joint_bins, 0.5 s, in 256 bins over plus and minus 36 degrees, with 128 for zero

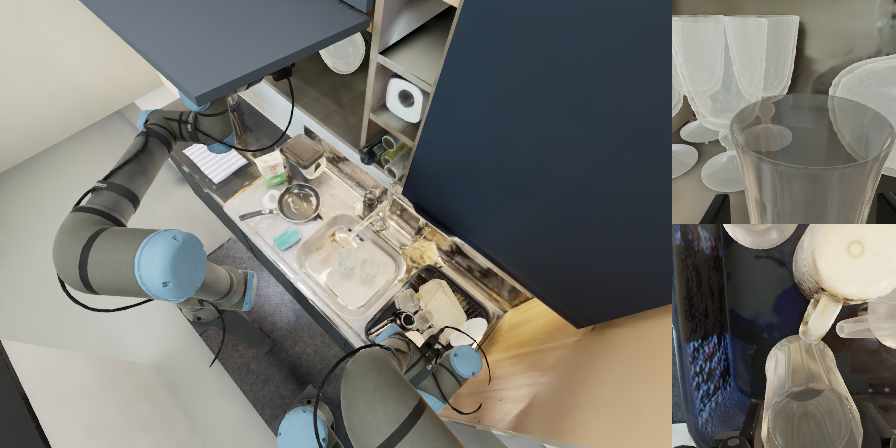R joints -95 -111 -136 -25 89 -92, 390 -432 141, 0 1 -100, 100 -5 0, 59. L joints -49 -79 -112 -7 63 9, 592 441 735, 94 20 -26, 21 -98 0, 88. Camera 114 -256 1300, 33 33 -88, 71 -70 0

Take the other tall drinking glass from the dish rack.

128 128 128 127 128 128 45 130 132 125 127 126 129 255
